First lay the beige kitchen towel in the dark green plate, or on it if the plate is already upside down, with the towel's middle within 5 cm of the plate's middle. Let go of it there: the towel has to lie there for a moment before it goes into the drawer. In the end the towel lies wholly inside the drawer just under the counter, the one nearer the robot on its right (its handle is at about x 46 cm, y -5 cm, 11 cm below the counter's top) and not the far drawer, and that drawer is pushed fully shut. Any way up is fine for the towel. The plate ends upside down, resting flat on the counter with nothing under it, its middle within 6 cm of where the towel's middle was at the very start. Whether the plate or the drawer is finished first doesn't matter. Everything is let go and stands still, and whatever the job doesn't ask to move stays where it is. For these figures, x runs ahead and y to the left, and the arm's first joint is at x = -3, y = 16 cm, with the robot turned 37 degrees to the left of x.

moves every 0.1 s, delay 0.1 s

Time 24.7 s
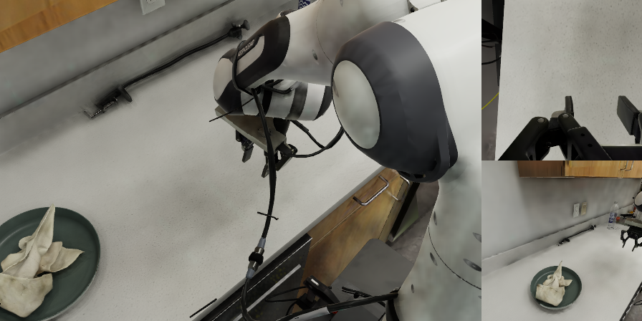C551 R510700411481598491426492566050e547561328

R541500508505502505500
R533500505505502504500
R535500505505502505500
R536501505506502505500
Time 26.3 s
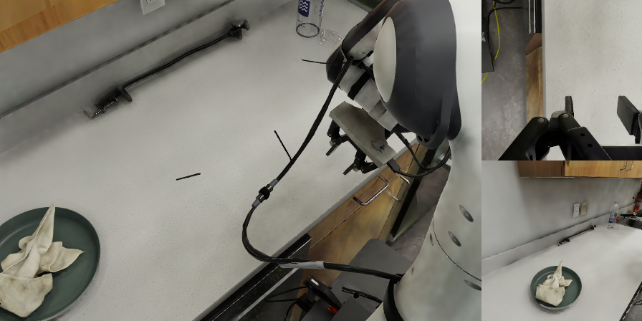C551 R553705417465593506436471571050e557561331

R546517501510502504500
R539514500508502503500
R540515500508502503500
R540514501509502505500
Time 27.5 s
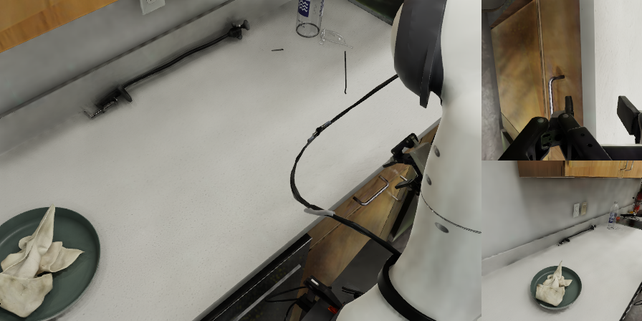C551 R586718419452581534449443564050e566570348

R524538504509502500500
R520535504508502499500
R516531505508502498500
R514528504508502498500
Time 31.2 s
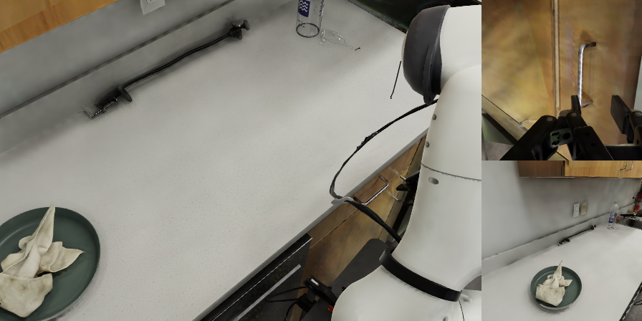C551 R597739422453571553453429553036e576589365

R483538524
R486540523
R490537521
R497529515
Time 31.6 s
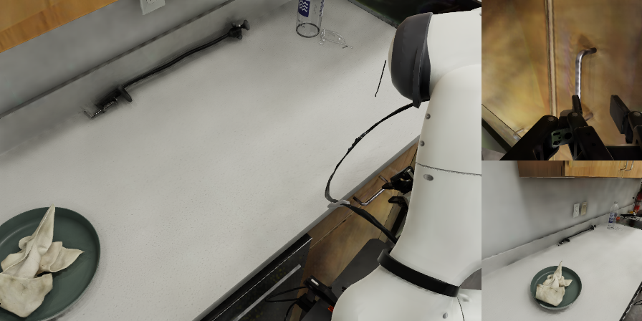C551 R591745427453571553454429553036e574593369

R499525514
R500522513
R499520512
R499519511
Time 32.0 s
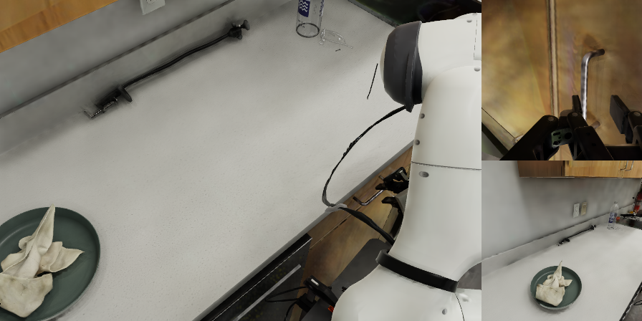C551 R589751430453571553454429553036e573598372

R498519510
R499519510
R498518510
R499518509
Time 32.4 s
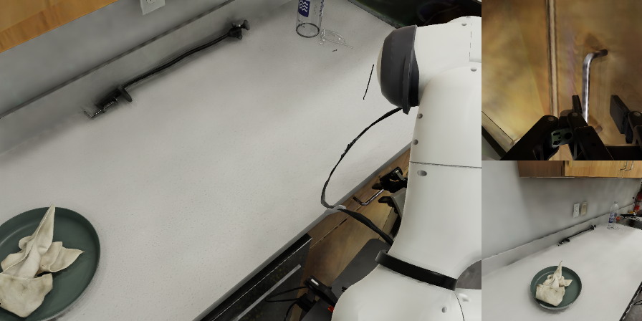C551 R587753432453571553454429553036e573600373

R500516507
R501514506
R502512505
R503511504
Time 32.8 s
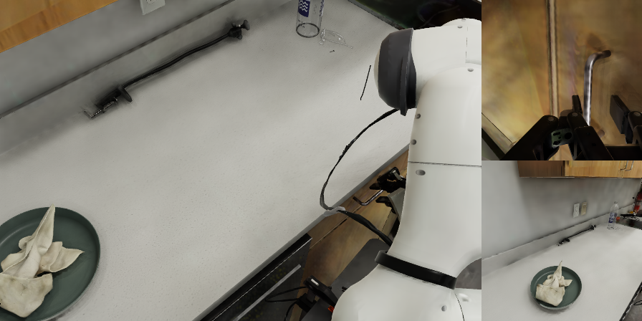C551 R587755433453571553453430553036e573602374

R503510504
R503510504
R502509503
R502507502
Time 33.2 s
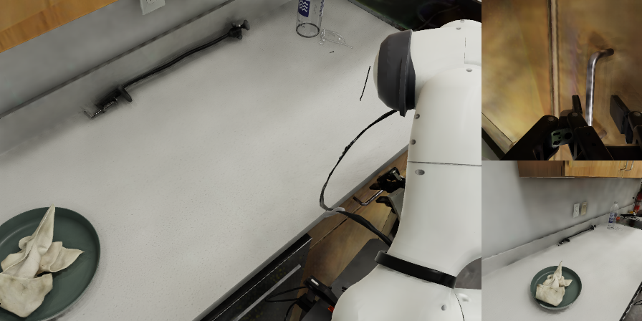C551 R587756434453571552453430553036e573603375

R501504501
hold
hold
R500497500
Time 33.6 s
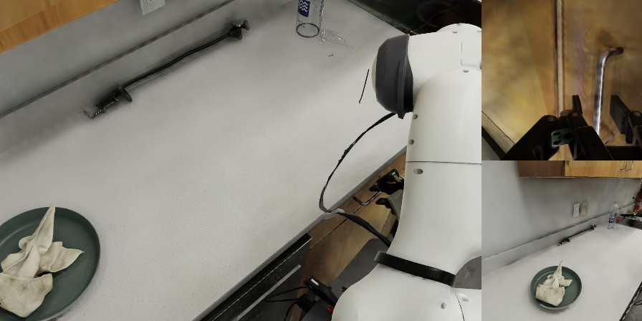C551 R587758434453571552453430553036e573605376

R500497500
R500497500
R500497500
R500497500
R500497500
R500497500
R500497500
R500497500500500502464
R500498500500500501464
R499498499500500501467
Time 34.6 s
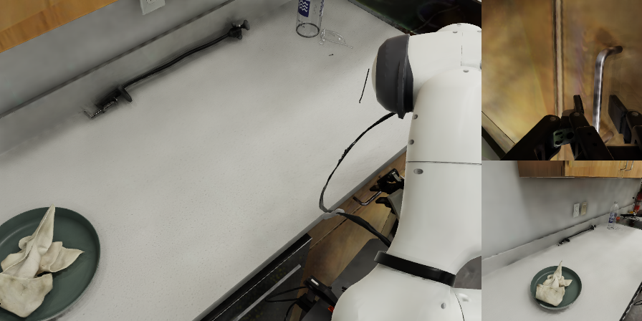C551 R588758435453571552453430554028e573605376

R499498499500500501477
R498499499500500501486
R499499498500500501491
R499499498500500501491
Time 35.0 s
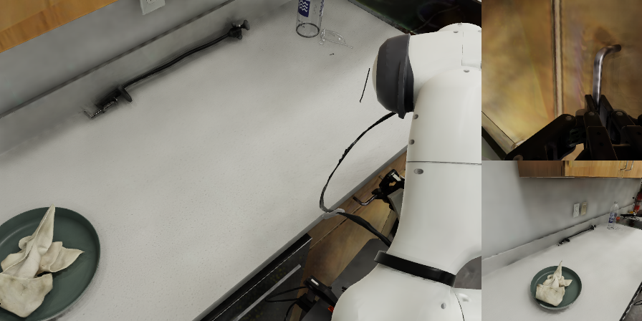C551 R588758435453571552453430554009e573605376

R499499498500500501491
R499499498
R499499498
R499499498
R499499498
R506499491
R512499484
R522499473
R531499464
R529499467
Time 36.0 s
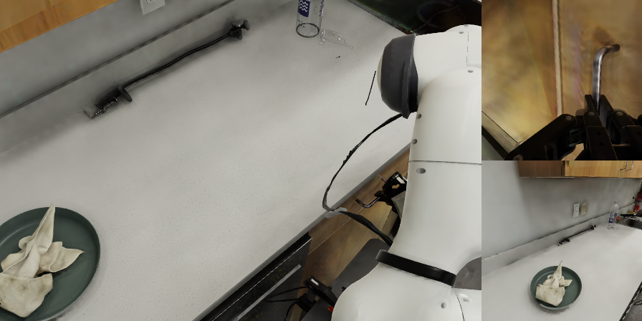C551 R589758433453570553455429554010e574605375

R532499463
R533499462
R526499470
R526499469500498498490
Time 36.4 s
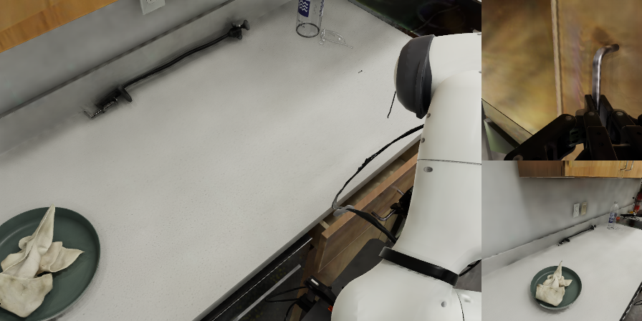C551 R599758423452570553456428554010e580604374

R525499471500498498490
R523499472500498498490
R517499478500498498490
R515499480500498498490
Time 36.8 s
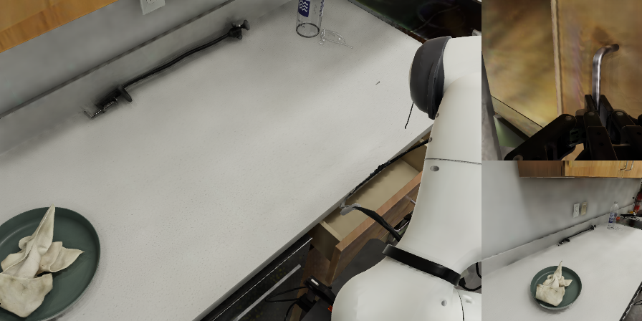C551 R605758415452570554456428554010e584604372

R513499483500497498490
R512499484500497498490
R511499485500497498490
R510499486500497498490
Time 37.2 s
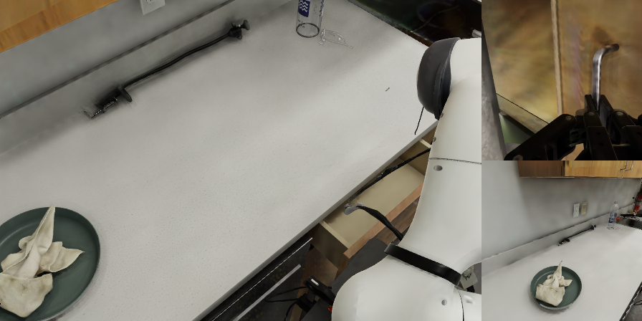C551 R608758412453570554456429555010e586604372

R510499486500497498490
R510499486500497498490
R510499486500497498490
R509499487500497498490
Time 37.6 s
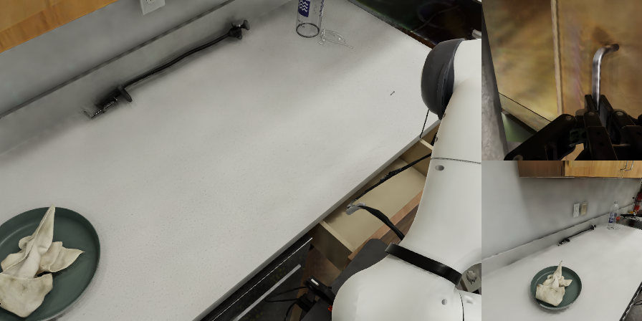C551 R610757409453570554456429555010e588605371

R507499489500497498490
R505499491500497498490
R504499492500497498490
R503499493500497498490
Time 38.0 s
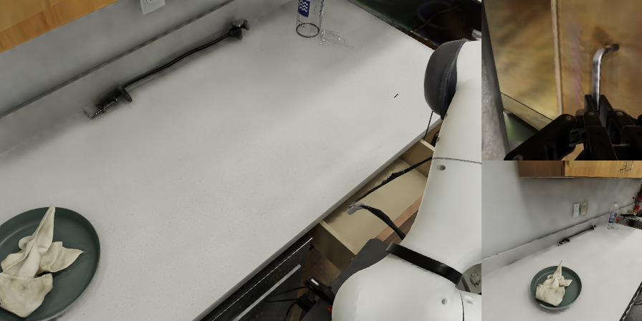C551 R612757408453570554456429555010e589605371

R503499493500497498490
R502499494
R500499496
R498499498
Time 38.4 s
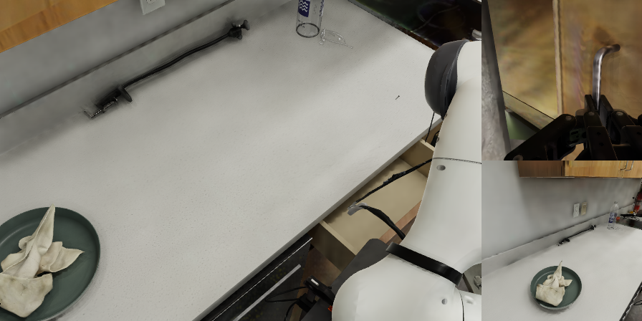C551 R613758406453571553455429554010e589605371

R497499499
R496499500
R496499500
R496499500
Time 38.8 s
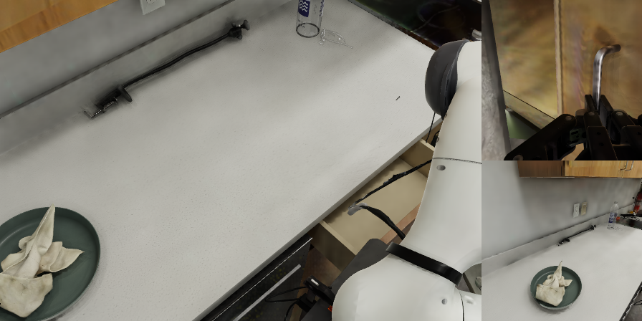C551 R613758406453571553454429554009e589605371

R496499500
R496499500
R496499500
R496499500
R496499500500499500533
R496499500500499500533
R497499500500499500531
R501501505500501499522
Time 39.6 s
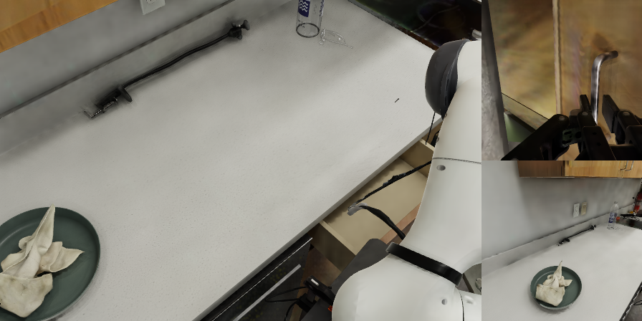C551 R612757405452570552454429553024e589604371

R503502507500501499513
R503503507
R504504505
R504505505
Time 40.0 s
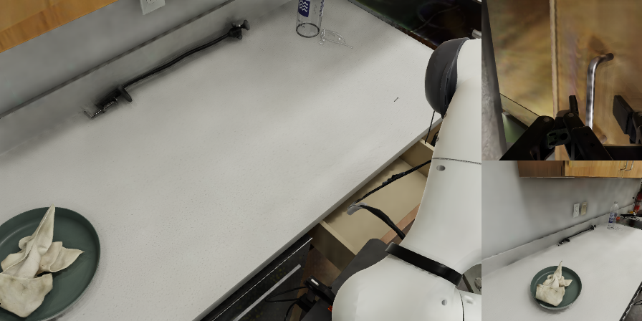C551 R611756405451570552454429553042e589604371

R505505504
R504505503
R504505502
R503506501
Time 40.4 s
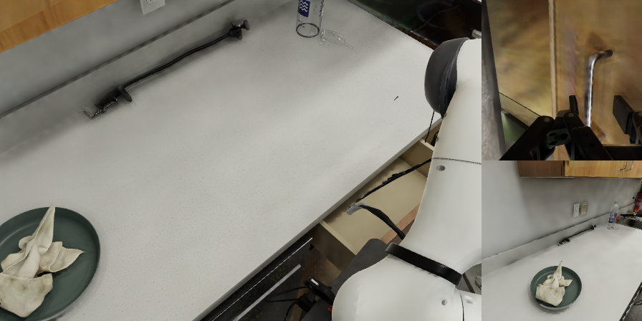C551 R612756406452570553453429552042e588604371

R502505500
R506496494
R510487489
R510468486498499499500
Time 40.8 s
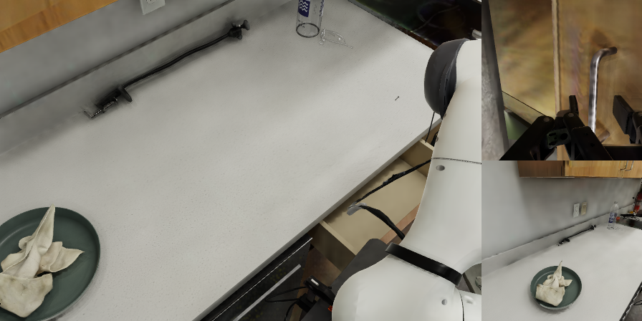C551 R613757406453571553454429554042e588603371

R507450484495499499500
R492431488492497498500
R478418494489497497500
R474433497492497498500
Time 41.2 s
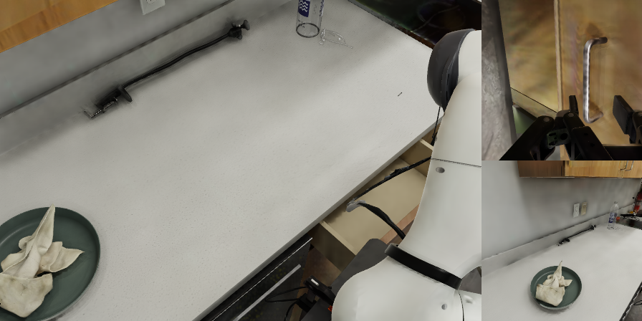C551 R618748403455575548452434558042e586596367

R465434498491497498500
R461437493490497498500
R454439492488496497500
R446440495489496496500
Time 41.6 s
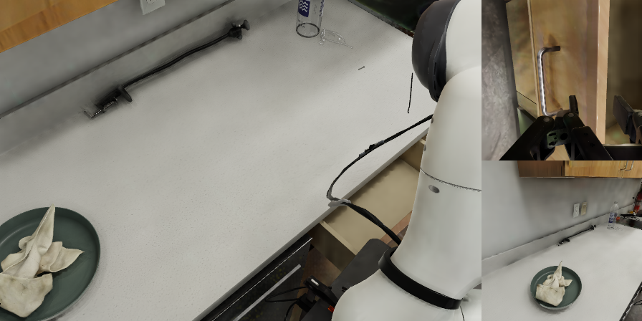C551 R611731406457581539448442563042e575580358

R442450496491496496500
R441461494492496497500
R444470491493495497500
R448476490493495497500
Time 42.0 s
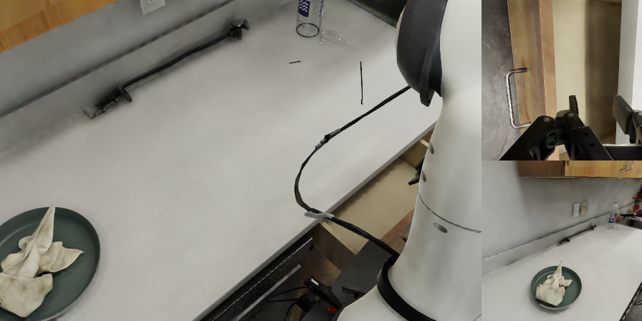C551 R598719410460587530444451567042e566569346

R449479491493495497500
R448480493493495497500
R461484492495496498500
R461485493495496498500
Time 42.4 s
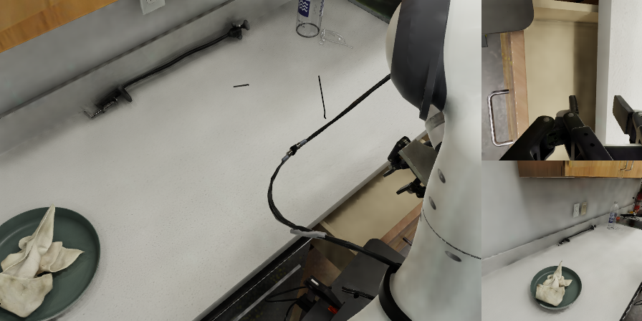C551 R582713412463590521439459568042e561564338

R461485492495496497500
R456484493494496497500
R464487493495496498500
R462487492495496498500
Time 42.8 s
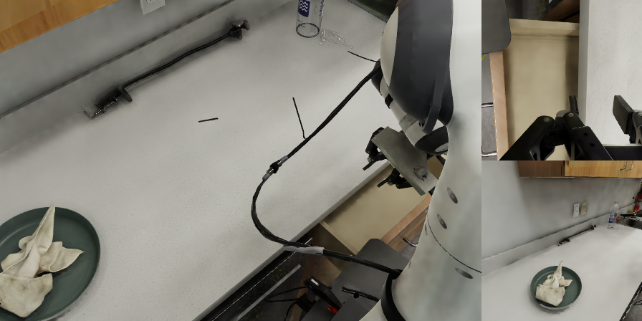C551 R571710414466593516437465569042e559562334

R462487492494496497500
R457486492494496496500
R466488492495496497500
R464488491496496497500
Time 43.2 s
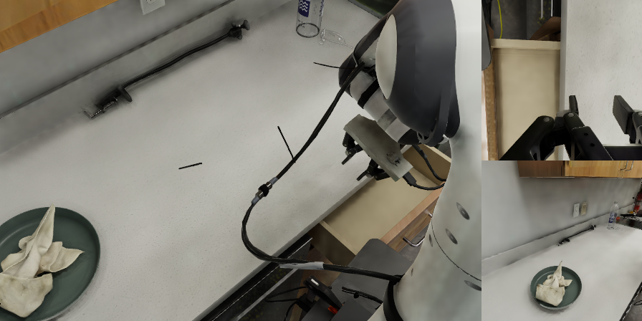C551 R560707415469594510434471569042e557561331

R463489490495496497500
R458488490495496497500
R468490491496496498500
R467491490496496497500
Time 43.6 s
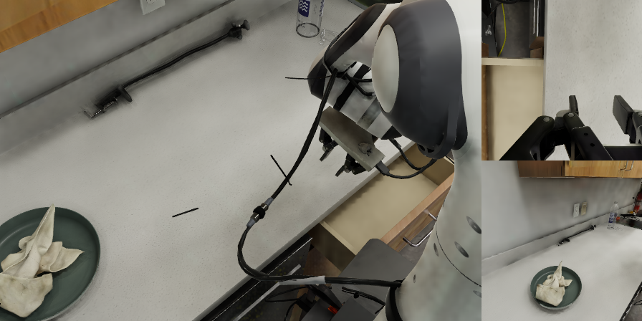C551 R548704415471596506432475569042e556561329

R466491489496496497500
R461490488496495496500
R455490486496495497500
R454491484496495497500
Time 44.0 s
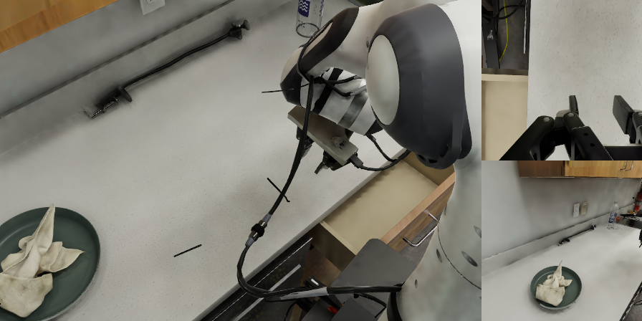C551 R536702415474597503429479568042e554560327

R455492483496495497500
R457493481496495496500
R458494480496495496500
R459494479497495496500
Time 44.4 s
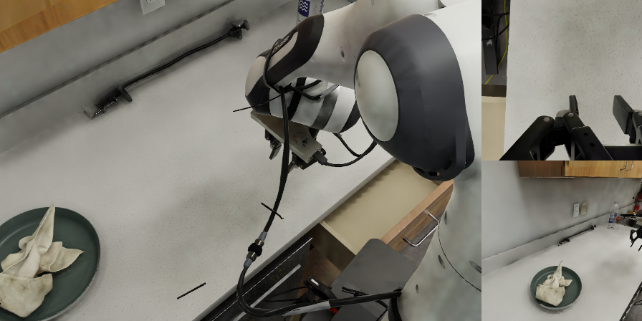C551 R521701413477597500427482566042e551560326

R473496482497496497500
R474497481498496497500
R473497481498496497500
R467497479499496497500
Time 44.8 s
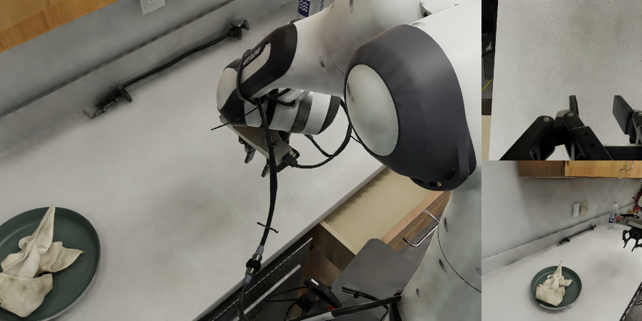C551 R509700410479598499425484564042e548560325

R474498482499496497500
R473498482499496497500
R472499482499496496500
R467499481499496496500
